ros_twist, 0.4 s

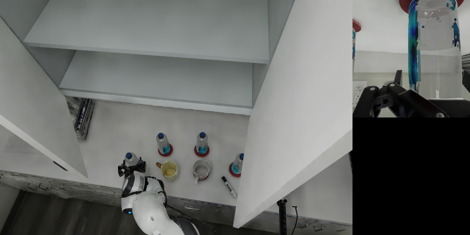R 615 354 110, 88 18 -44, -20 98 0, 88. Camera 148 -2 1408, 49 8 -87, 4 -100 -7

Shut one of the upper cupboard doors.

twist: {linear: {x: -0.152, y: -0.042, z: 0.110}, angular: {x: 0.01, y: 0.02, z: 0.14}}
gripper: {position: 0.087}
